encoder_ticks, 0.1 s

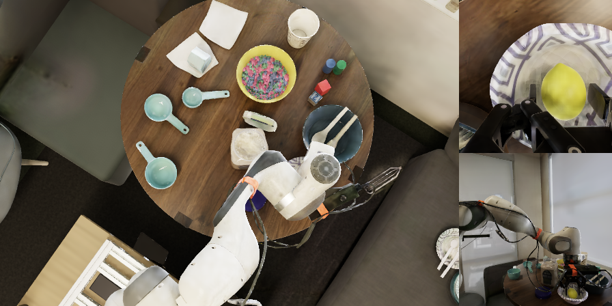R joints -10 9 -4 -114 0 123 -75, 571 -142 26, 0 0 -100, -88 48 0, 62. Camera 346 -30 1481, 12 8 -99, 55 -83 0
1937,2154,2002,756,2045,3446,1198,62

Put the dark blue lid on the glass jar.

1937,2150,2002,758,2045,3440,1198,62
